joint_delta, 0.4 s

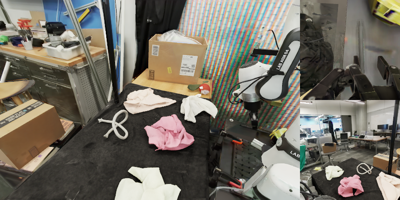R joints -26 9 -34 -167 -50 158 -17, 82 -241 9, -40 -5 -92, -12 99 0, 31. Camera 292 545 540, 40 -72 -56, -86 -51 4

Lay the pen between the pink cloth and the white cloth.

R495557491516478543518501
